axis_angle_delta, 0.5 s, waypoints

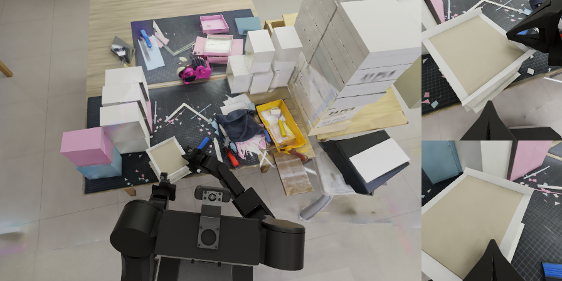R 400 161 116, 36 79 -49, 91 -41 0, 0. L 264 209 132, 80 -3 -60, -4 -100 0, 0. Camera -84 -2 1266, 45 3 -89, 10 -99 2

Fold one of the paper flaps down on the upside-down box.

right position: 0.2 -0.2 -1.5; rotation: 0.04 0.77 -0.64 0.8
left position: 0.0 0.2 -3.2; rotation: 0.07 0.52 -0.85 0.6
